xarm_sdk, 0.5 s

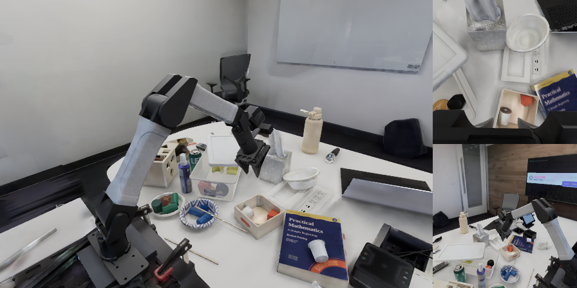R 494 -48 184, 46 -8 -88, 0 -100 10, 45. Camera -105 -469 663, 63 63 -44, 69 -72 -4
arm.set_servo_cartesian([493.5, -47.5, 183.6, 173.8, -27.5, 3.0])
arm.set_gripper_position(517)

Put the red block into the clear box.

arm.set_servo_cartesian([489.0, -118.5, 132.8, 168.7, -28.6, -8.4])
arm.set_gripper_position(521)
